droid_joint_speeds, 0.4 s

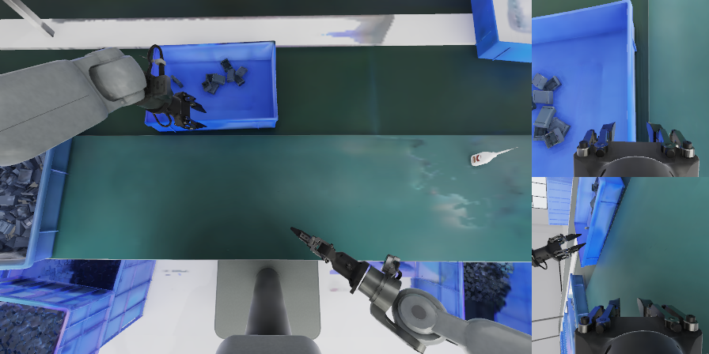R joints -33 6 -65 130 132 13 -18, 274 -72 110, 52 75 -40, -23 -33 -91, 27. L joints 140 55 -74 -68 -51 6 39, 622 209 93, 21 -33 -92, -98 -4 -21, 47. Camera 290 3 710, 22 1 -97, 0 -100 -1

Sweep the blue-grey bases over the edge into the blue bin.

[0.00, 0.00, 0.00, 0.00, 0.00, 0.00, 0.00, 0.71, -0.36, -0.40, 0.13, -0.44, 0.15, 0.01, 0.07, 0.47]
